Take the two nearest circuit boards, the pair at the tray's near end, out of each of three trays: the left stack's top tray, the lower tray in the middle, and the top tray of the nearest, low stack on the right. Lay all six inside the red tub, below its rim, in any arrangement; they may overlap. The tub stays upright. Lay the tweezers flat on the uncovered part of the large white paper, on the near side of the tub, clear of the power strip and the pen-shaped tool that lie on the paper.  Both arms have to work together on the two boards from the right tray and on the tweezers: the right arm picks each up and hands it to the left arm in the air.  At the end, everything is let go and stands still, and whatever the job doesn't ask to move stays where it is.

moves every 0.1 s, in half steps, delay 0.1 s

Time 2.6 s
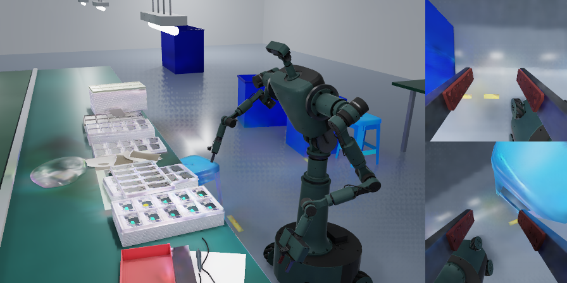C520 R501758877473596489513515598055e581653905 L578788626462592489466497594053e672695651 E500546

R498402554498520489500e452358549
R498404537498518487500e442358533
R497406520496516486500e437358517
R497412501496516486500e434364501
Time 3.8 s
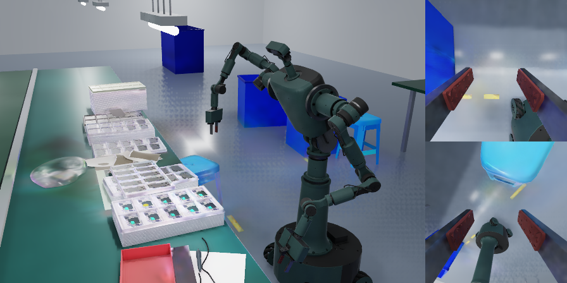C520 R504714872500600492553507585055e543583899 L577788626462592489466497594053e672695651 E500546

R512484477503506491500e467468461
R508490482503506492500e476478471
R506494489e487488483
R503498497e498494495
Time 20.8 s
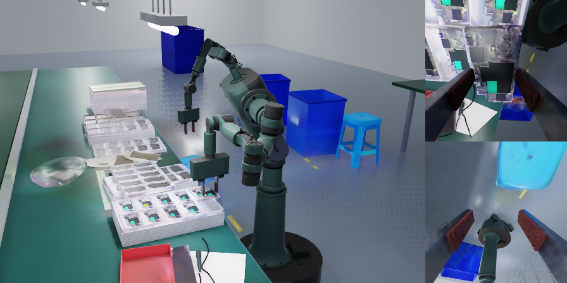C520 R465711863503600492570504571055e500577882 L497689612499600502590500544049e531621546 E511562

hold
L496500499500498500490e498498499
L485500495503492499490e500498500
L468502490505486497490e500498500
L453504483505480497490e500498500
L440506472507472498490e503496499
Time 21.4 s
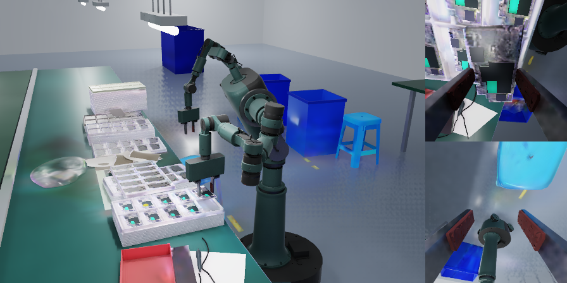C520 R465711863503600492570504571055e500577882 L490689610500600504585497553049e531620546 E511562

L429508460509466499490e505494497
L421510445509462499490e504494499
L415512431509458499490e503496499
L412512415508456502490e503496499
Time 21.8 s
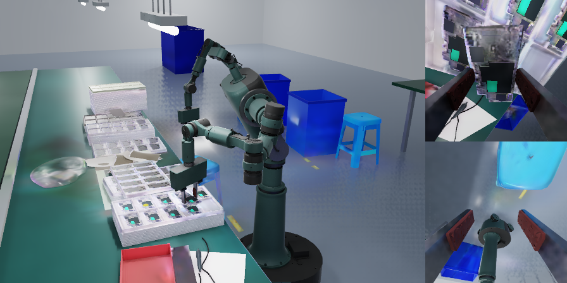C520 R465711863503600492570504571055e500577882 L473691598499599511566492574049e532619546 E511562

L416512397507454504490e505494497
L420514382504452506490e505494497
L427512367502452507490e503494499
L441510357499452508490e504496499
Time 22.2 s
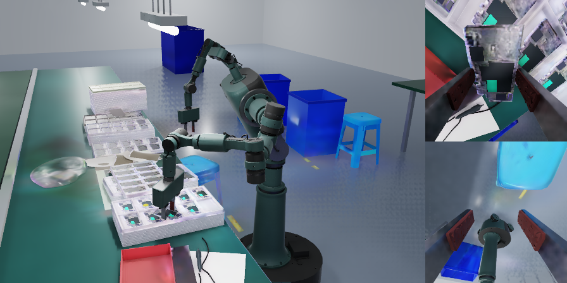C520 R465711863503600492570504571055e500577882 L455694573491599513536491593049e532618546 E511562

L453508352499454510490e505496497
L468504351497458510490e504496499
L482500355495460509490e504496499
L492498367493464508490e503496499
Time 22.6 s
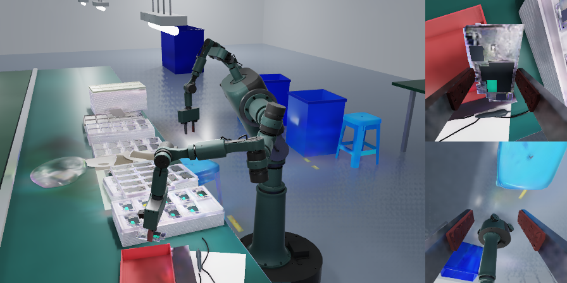C520 R465711863503600492570504571055e500577882 L447695540480598506504495600049e533617546 E511562

L500496384493470508490e503498499
L505494405494476506490e503498499
L508496429494482504490e502498501
L504496461497492503490e500500500
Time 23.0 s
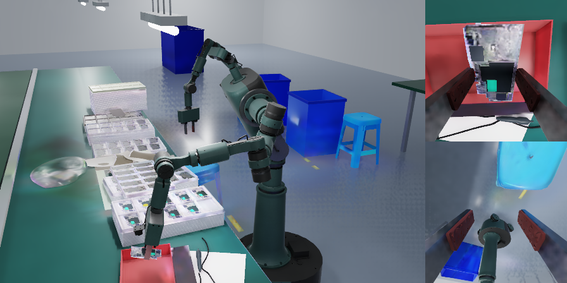C520 R465711863503600492570504571055e500577882 L448695519475597497485500599049e534617545 E511562

L502498486e498500499
hold
hold
hold
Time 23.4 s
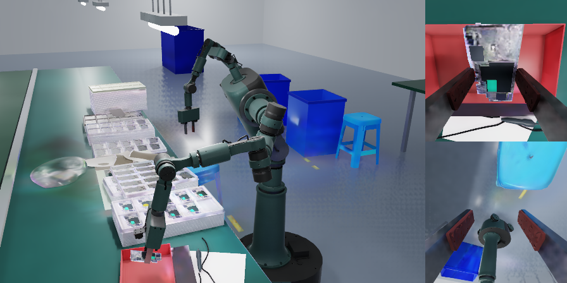C520 R465711863503600492570504571055e500577882 L448694517475597496484500599049e533618546 E511562

hold
L500542506502498494490e484508505
L507620517504498489490e458528514
L517636520502498486490e460534514
L513570511501500492490e480518508
L502514501
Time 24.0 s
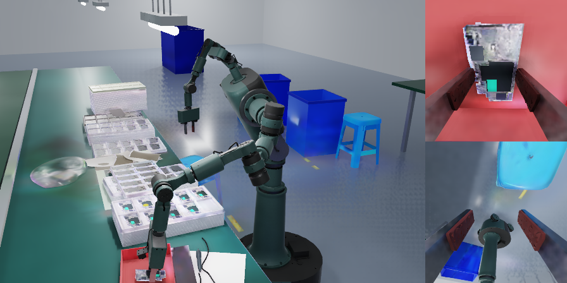C520 R465711863503600492570504571055e500577882 L451715520482598498483499599049e528621547 E511562

hold
hold
hold
hold
L500498500500500500514
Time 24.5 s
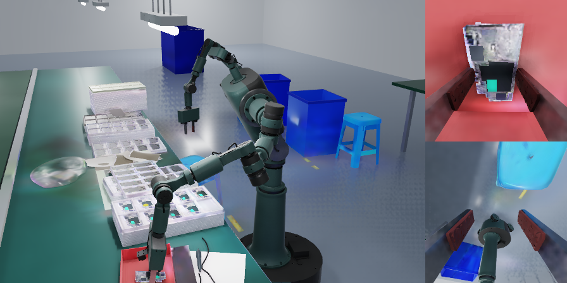C520 R465711863503600492570504571055e500577882 L450715519482598498483499599049e528622547 E511562

L500498500500500500506
L500486500
L500474500
L500472500
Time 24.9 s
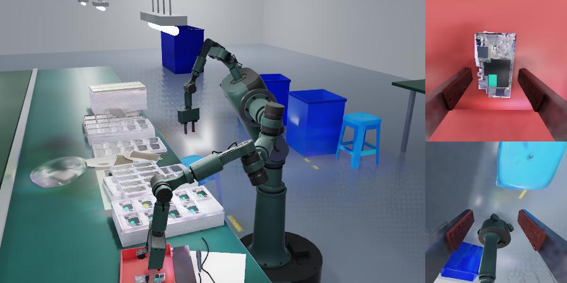C520 R465711863503600492570504571055e500577882 L450712519482598497483500599055e528621547 E511562

L500472500
L500470500
L500476500
L498476499
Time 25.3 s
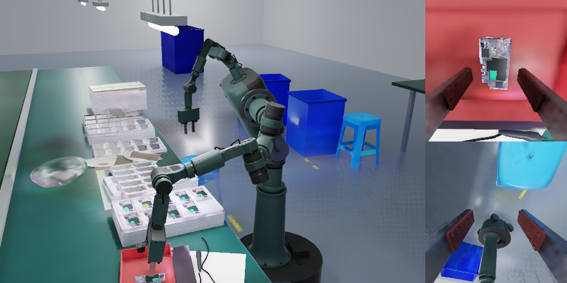C520 R465711863503600492570504571055e500577882 L450707519482598497483500599055e529619547 E511562

L498472499
L500472500
L500472500
L500472500
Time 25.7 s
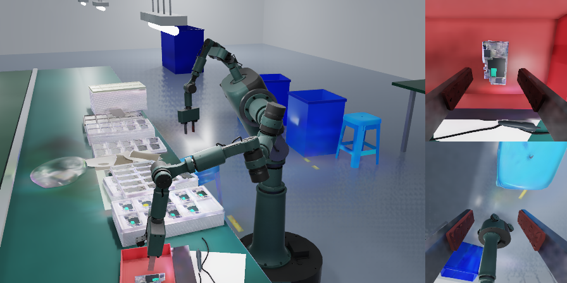C520 R465711863503600492570504571055e500577882 L450701519482598497483500599055e530617546 E511562

L500474500
L500484500
L498496499
hold
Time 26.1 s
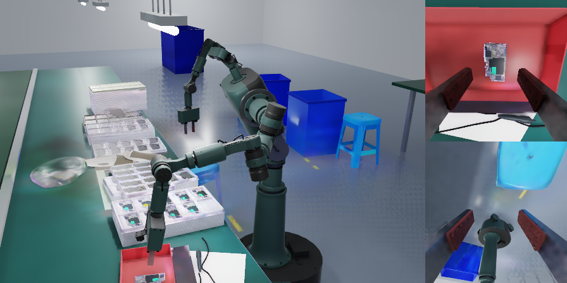C520 R465711863503600492570504571055e500577882 L450698519482598497483500599055e531616546 E511562

hold
L496498511e498498499
L481496540500508500500e491496503
L463492576502520501500e480492508
L452488615503528499500e471486512
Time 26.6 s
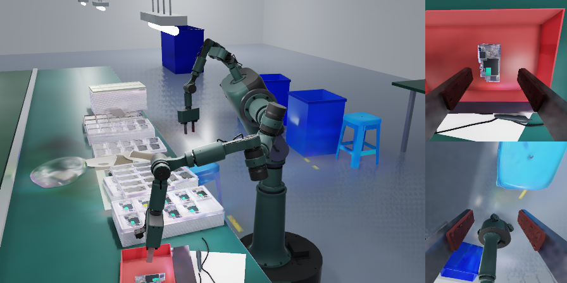C520 R465711863503600492570504571055e500577882 L447697528482598499490499600055e529615547 E511562

L449484650501536498500e463482515
L457482677501544498500e458478518
L474480696501548498500e457476524
L496480705499550497500e453472527
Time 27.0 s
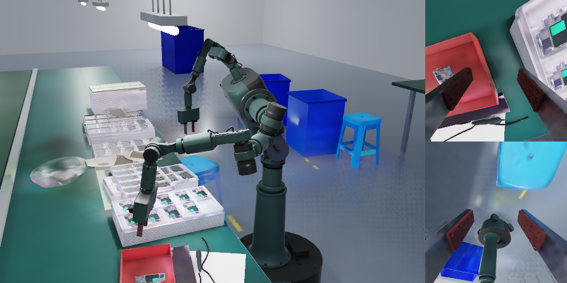C520 R465711863503600492570504571055e500577882 L438693566484599506521498598055e520611551 E511562

L523482707497554497500e452470531
L551486699495556496500e452470533
L575488682494556494500e454468538
L596492659494554494500e456468538
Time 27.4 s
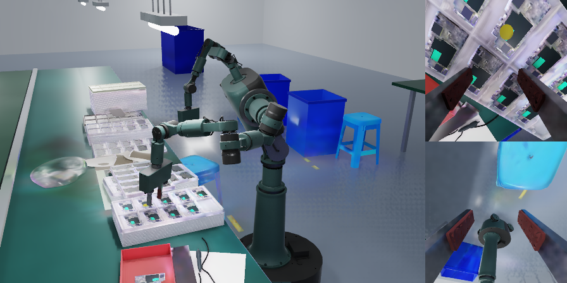C520 R465711863503600492570504571055e500577882 L448690609491599508559499581055e510605558 E511562

L608496634493552496500e460470538
L614500604491548495500e465472537
L612502576491544495500e469474536
L600502553491538495500e475478532
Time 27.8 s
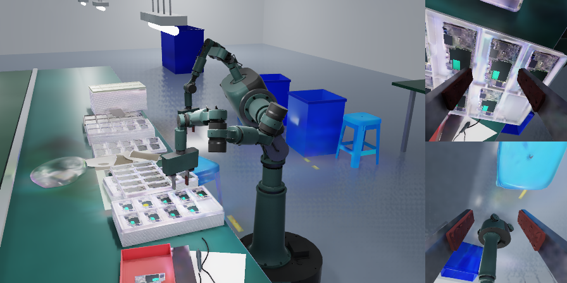C520 R465711864503600492570504571055e500577882 L473690633498600504584500554055e503599566 E511562

L586502534493530496500e479482527
L561502520494522498500e488486519
L533500509496512499500e492492512
L512500502e497498503
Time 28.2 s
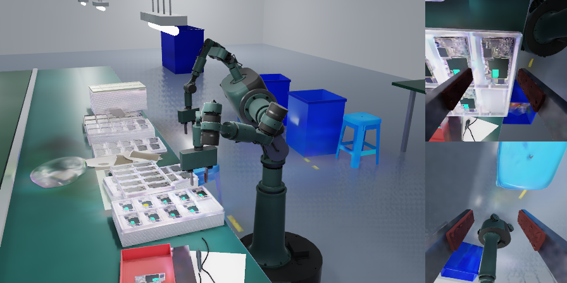C520 R465711864503600492570504571055e500577882 L487691639501600500592499538055e499596570 E511562

hold
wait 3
L498520499e497516495
L500556494504498501500e496546486
L504562493e499550483
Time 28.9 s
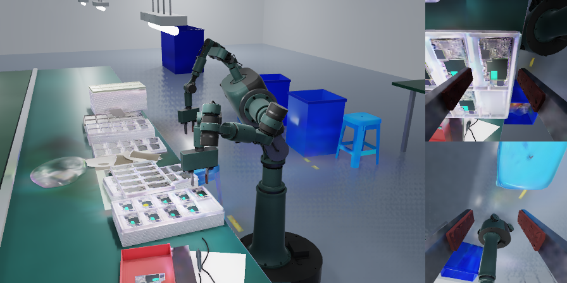C520 R466711864503600492571504571055e500577882 L486696638499600501592500539055e498598570 E511562

L505530497e501524492
L502506501
hold
hold
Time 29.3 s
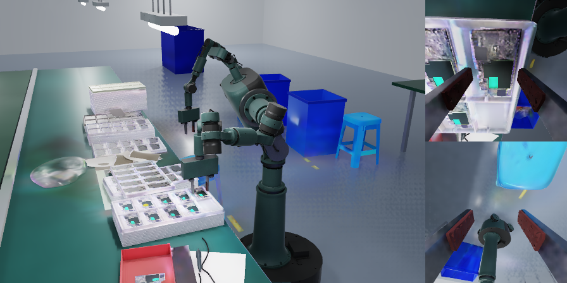C520 R466711864503600492571504571055e500577882 L487700638500600502592500539055e498603568 E511562

hold
L500502500502500501479
L502504501502500501479
L500508500500500500493
L498512499
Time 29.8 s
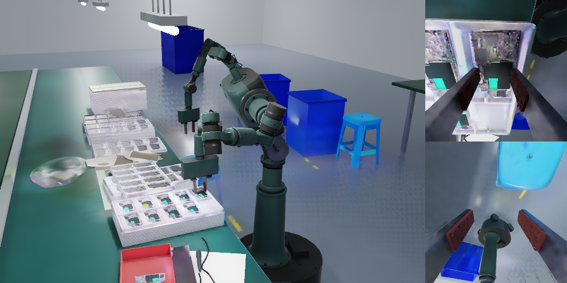C520 R466711864503600492571504571055e500577882 L487700638499600503592500539035e498604568 E511562

L498510499
L498506499
L496504499
L492502498
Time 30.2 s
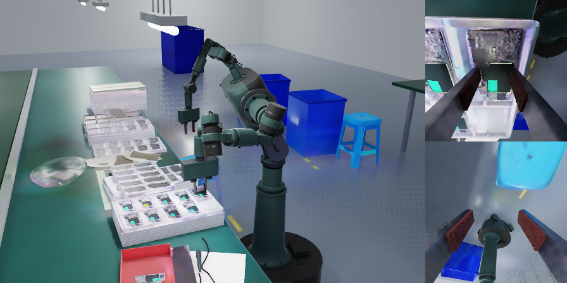C520 R465711863503600492570504571055e500577882 L487702638499600503592500539034e498605568 E511562

L492502498
L493502496
L495500496
L498498499
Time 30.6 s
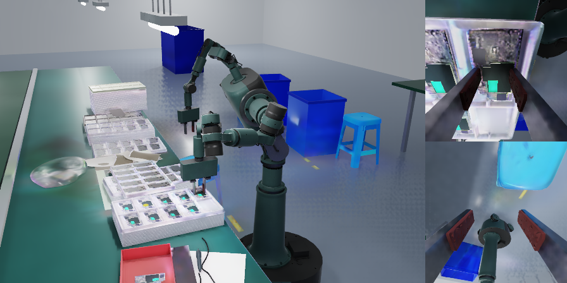C520 R465711863503600492570504571055e500577882 L486702638499600503592500539033e499604568 E511562

L500488500
L501478498
L500488500
L501500503
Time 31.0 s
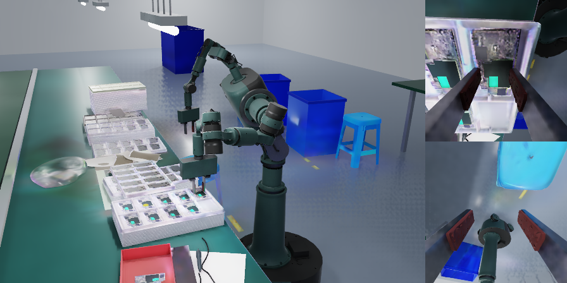C520 R465711863503600492570504571055e500577882 L485699637499600502592500539033e499603568 E511562

L504504501
L504504501
L502504501
L502504501
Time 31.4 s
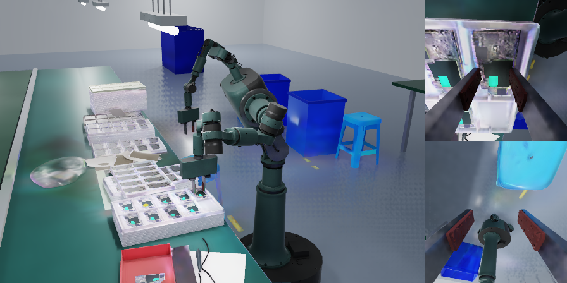C520 R465711863503600492570504571055e500577882 L486699637499600503592500540033e499603568 E511562

hold
hold
hold
hold
L500502500500500500520
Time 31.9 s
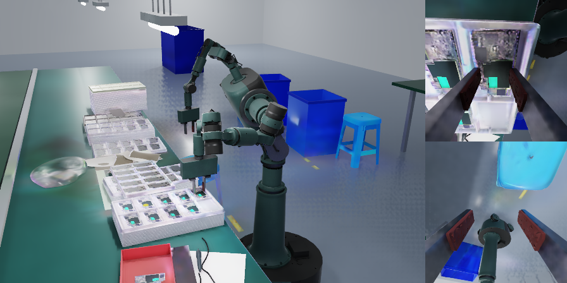C520 R465711863503600492570504571055e500577882 L486700637499600503592500539033e499603568 E511562

L500502500500500500520
L500504500500500500506
L500506500
L502506501
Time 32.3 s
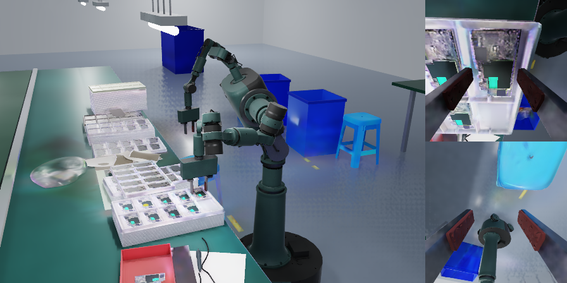C520 R465711863503600492570504571055e500577882 L486700637499600502592500539054e499603568 E511562

L500504500
L499504502
L499506502
L500506500
